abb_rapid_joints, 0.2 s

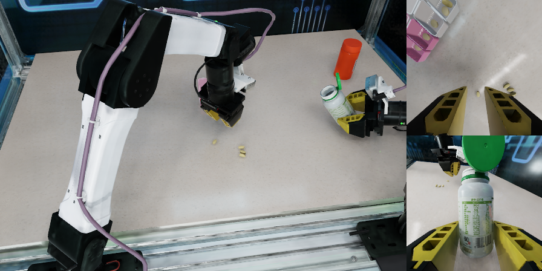R joints -29 108 42 -21 -75 -97, 307 -289 52, 47 84 -26, 88 -44 17, 49. L joints -42 122 94 -52 -1 4, 331 5 47, 15 -10 -98, -73 -68 -4, 29. Camera -294 136 620, 71 -9 -70, -14 -99 -1
T_ROB_R: MoveAbsJ [-29.1,108.1,41.9,-21.0,-74.7,-97.5], vmax, fine, tool0;
T_ROB_R: g_MoveTo 49.3;
T_ROB_L: MoveAbsJ [-42.4,121.6,94.3,-51.8,-1.3,4.1], vmax, fine, tool0;
T_ROB_L: g_MoveTo 28.7;

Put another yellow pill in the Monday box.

T_ROB_R: g_MoveTo 35.1;
T_ROB_L: MoveAbsJ [-42.1,119.6,94.1,-60.9,0.8,9.9], vmax, fine, tool0;
T_ROB_L: g_MoveTo 29.1;
